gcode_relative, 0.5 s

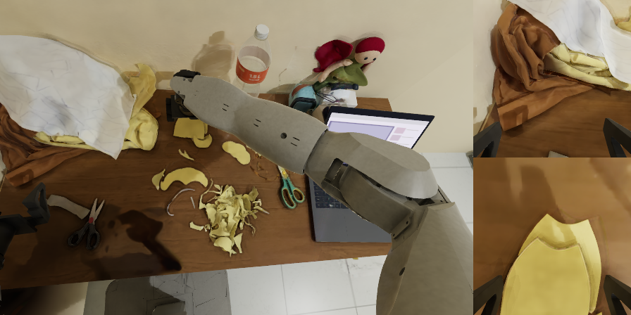R 667 -139 43, 27 -1 -96, -1 -100 0, 89. L 439 248 130, 92 1 -39, 1 -100 -1, 89. Camera 274 -135 693, 33 -19 -92, -13 -98 15

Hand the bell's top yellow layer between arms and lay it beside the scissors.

T1 G91 G1 X0.9 Y-0.8 Z-10.0 A-0.4 B1.7 C0.4 S90.0
T2 G91 G1 X0.0 Y0.0 Z0.0 A0.0 B0.0 C0.0 S89.9
